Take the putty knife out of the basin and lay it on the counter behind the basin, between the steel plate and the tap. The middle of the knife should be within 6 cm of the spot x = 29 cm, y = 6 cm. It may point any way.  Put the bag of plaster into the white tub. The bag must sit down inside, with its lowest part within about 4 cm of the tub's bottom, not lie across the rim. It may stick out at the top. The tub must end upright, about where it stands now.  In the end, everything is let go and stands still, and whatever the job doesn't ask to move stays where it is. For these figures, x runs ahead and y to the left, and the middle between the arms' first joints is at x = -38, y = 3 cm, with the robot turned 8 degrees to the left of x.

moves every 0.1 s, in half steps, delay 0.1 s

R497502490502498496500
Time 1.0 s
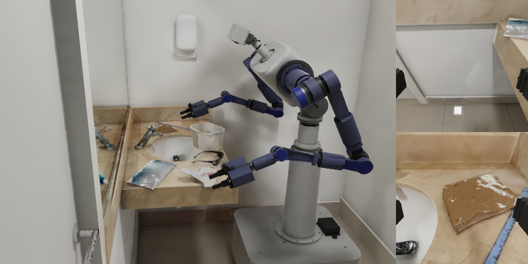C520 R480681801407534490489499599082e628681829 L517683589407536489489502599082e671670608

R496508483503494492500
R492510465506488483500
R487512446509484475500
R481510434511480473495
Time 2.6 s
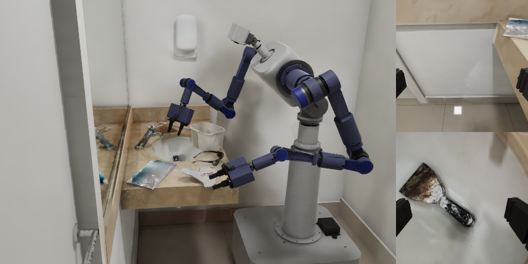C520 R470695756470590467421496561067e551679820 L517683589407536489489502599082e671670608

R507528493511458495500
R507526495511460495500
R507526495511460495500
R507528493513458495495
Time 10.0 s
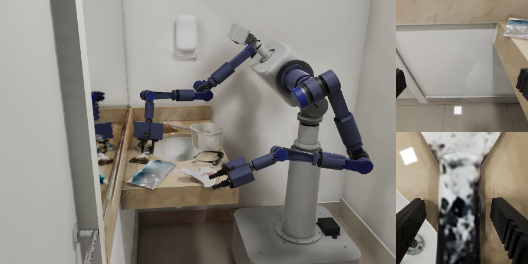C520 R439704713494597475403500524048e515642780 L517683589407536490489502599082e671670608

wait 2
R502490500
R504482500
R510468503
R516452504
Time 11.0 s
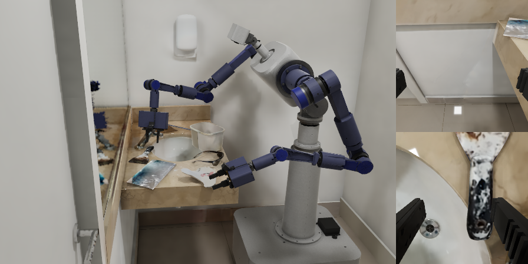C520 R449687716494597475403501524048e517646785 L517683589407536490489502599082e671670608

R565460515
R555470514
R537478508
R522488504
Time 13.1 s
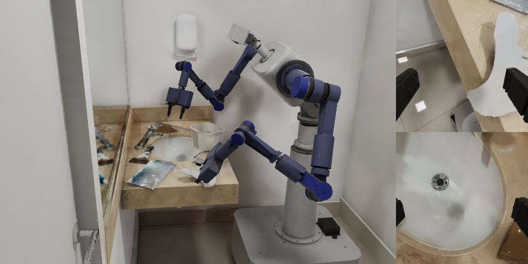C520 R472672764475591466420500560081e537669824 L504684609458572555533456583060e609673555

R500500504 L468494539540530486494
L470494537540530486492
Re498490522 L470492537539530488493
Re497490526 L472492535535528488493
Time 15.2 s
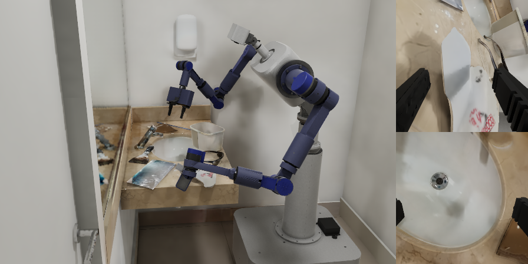C520 R472671765474591466420500560081e537667830 L494692633496541591546420538046e582676569

L500510524
L501506514
L499504506500500500460
L500502502500500500460
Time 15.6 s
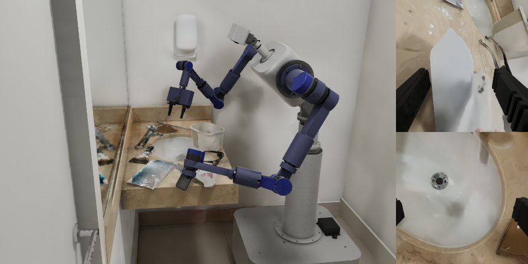C520 R472671765474591466420500560081e537667830 L494694637496541591546420538032e582677572

L500500500500500500468
L500500500500500500483
L500500500500500500486
L500500500500500500486
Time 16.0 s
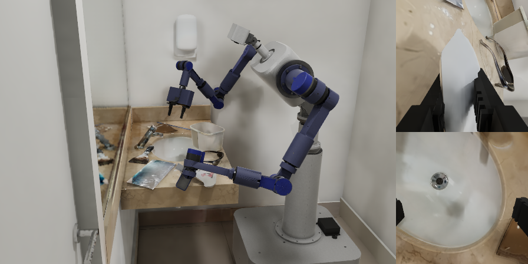C520 R472671765474591466420500560081e537667830 L494694637496542591546420538014e582677572

L500500500500500500486
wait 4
L500486500
L500474500
L501452506498502502490
L503430514498502504490
L504422535491506511490
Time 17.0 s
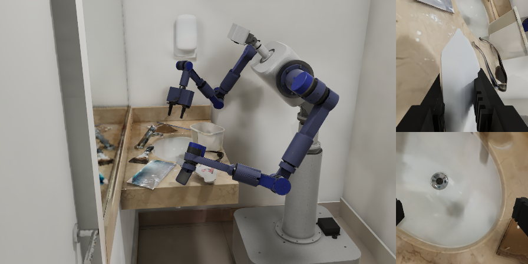C520 R472671765474591466420500560081e537667830 L494684639497543590549422539014e579676572

L511420551486512519490
L513424568482516522490
L514432580479518526490
L515432584479518528490
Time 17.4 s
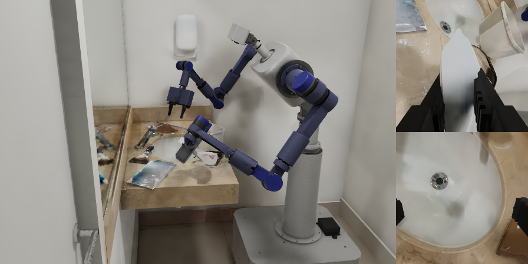C520 R472671765474591466420500560081e537667830 L497669652498555584565437542014e570672574

L515434584477518528490
L517438588477518528490
L517442590479516526490
L518452594482516522490
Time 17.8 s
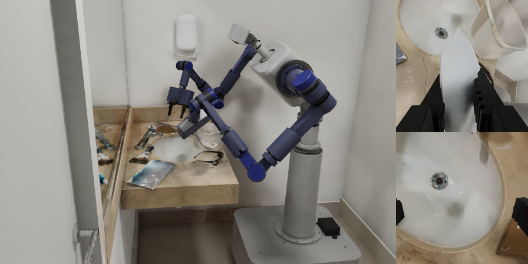C520 R472671765474591466420500560081e537667830 L500656671496568573582460541014e556665583

L518460600484514522490
L520462603484514522490
L521464605484514520490
L519464605484514520490
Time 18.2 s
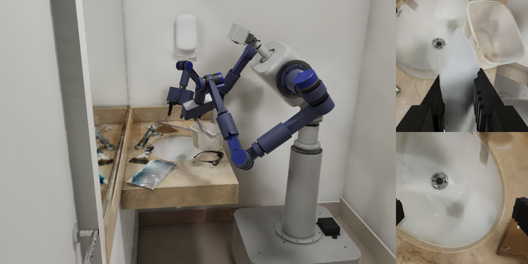C520 R472671765474591466420500560081e537667830 L504648693492576565591479536014e543655597

L519466605484514520490
L519466605484514520490
L521466605484514520490
L522474603484514522490
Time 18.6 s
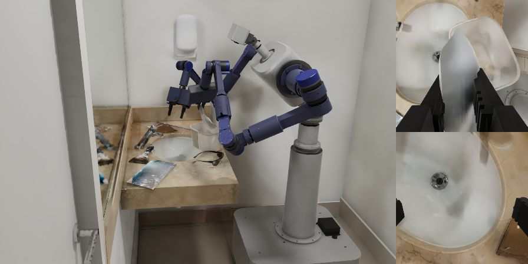C520 R472671765474591466420500560081e537667830 L509641716487582556596497527014e534643616

L523482605484514522490
L522496603484514520490
L520510601484514518490
L516520578488510515490
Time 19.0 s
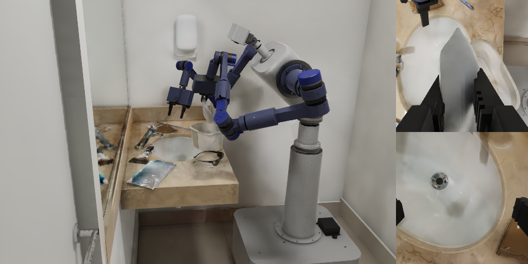C520 R472671765474591466420500560081e537667830 L512641738479586547598514517014e531632633

L514524560493508511490e502470536
L509522533495504508490e495476512
L501516512
L500508504
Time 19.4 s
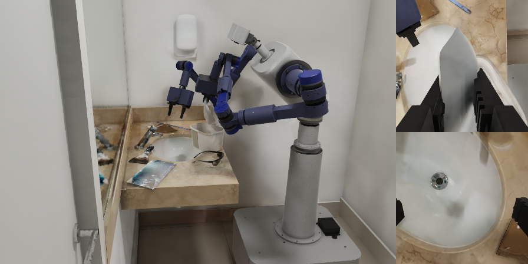C520 R472671765474591466420500560081e537667830 L514645746476586544597521513014e532627639

hold
hold
hold
L500508500
L500516500
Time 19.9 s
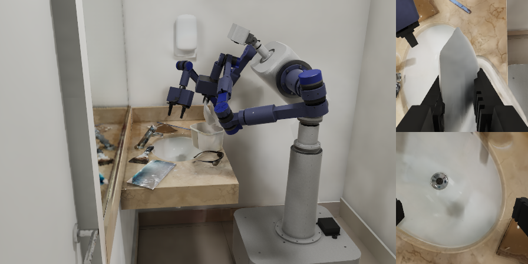C520 R472671765474591466420500560081e537667830 L514646747476586544597521512014e532628639

L500534498498502500490
L500548498e500514482
L500560498e502522478
L498566496
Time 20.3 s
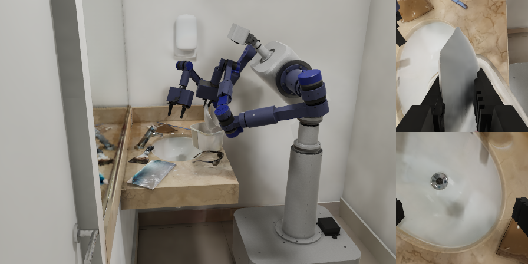C520 R472671765474591466420500560081e537667830 L515655747476586544597521511014e533631637

L500562498
L500556498
L502548498
L500542500
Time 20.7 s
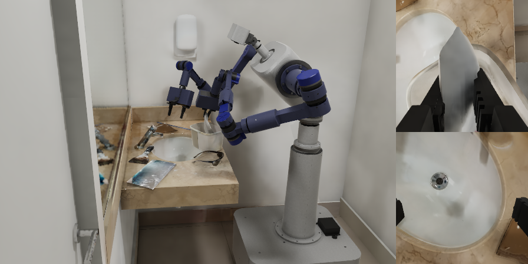C520 R472671765474591466420500560081e537667830 L515667746476587544597521512014e535637634

L500530500
L500522500
L500516500
L502510500
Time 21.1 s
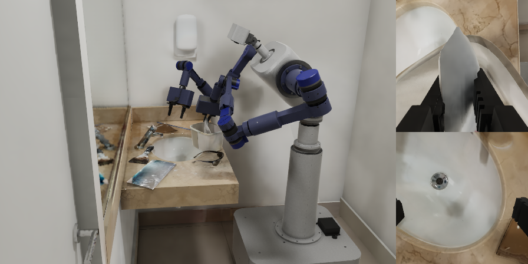C520 R472671765474591466420500560081e537667830 L515672747476586544597521512014e536640633

L500504500
hold
hold
hold
L500500498500502500527
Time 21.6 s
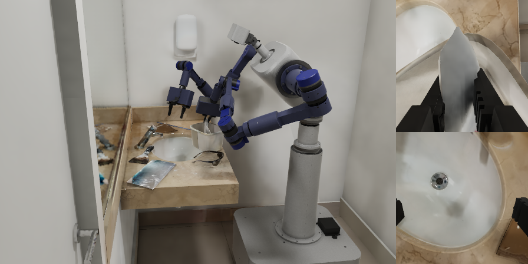C520 R472671765474591466420500560081e537667830 L515673747476586544597521512014e536641633

L500500500500502500527
L500500500500500500517
hold
hold
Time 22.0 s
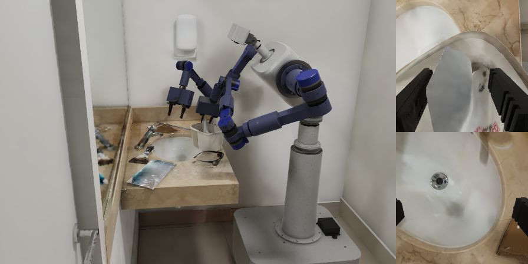C520 R472671765474591466420500560081e537667830 L515673746476586545597521511040e536641633

hold
hold
L502494496
L503488492
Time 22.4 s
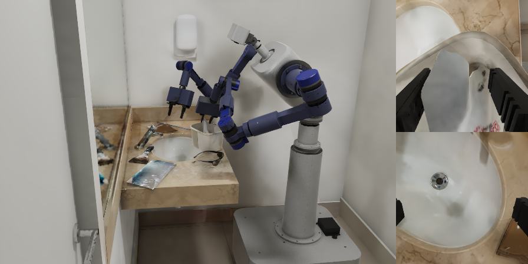C520 R472671765474591466420500560081e537667830 L515672747476586545597521511040e536640632

L505474486
L510462479
L504454462
L499450450
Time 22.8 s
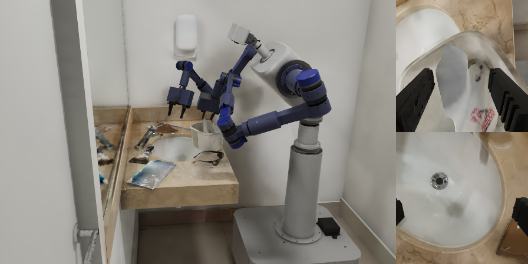C520 R472671765474591466420500560081e537667830 L517665741476586545597521510040e534639629

L489452433
L480458420
L476464421
L477470427
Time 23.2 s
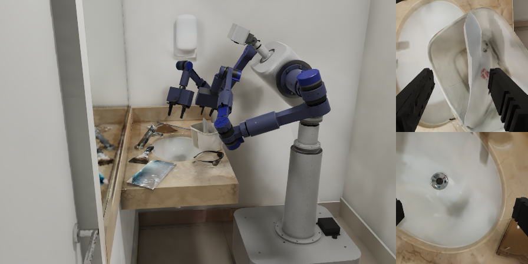C520 R472671765474591466420500560081e537667830 L513655726476586545597521511040e531638619

L485480448e501508470
L489488469e504510484
L495496487
L500498498
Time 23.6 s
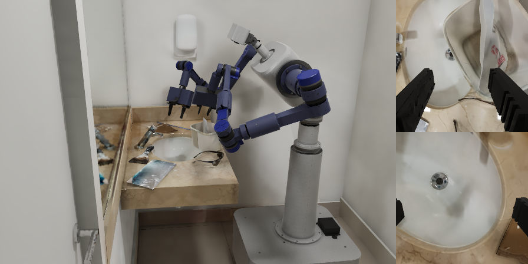C520 R472671765474591466420500560081e537667830 L511652718476586545597521511040e531638613

hold
hold
hold
hold
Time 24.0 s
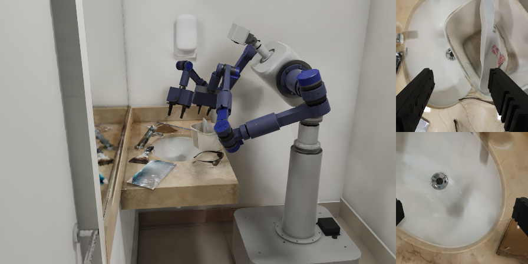C520 R472671765474591466420500560081e537667830 L511652718476586545597521511040e531638613

hold
hold
hold
hold
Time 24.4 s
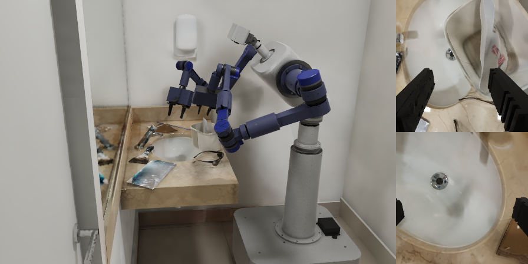C520 R472671765474591466420500560081e537667830 L511652718476586545597521511040e531638613

hold
hold
hold
hold
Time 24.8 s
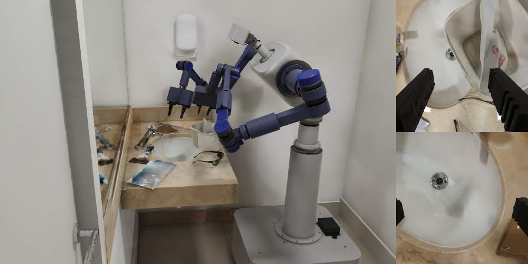C520 R472671765474591466420500560081e537667830 L511652718476586545597521511040e531638613

done
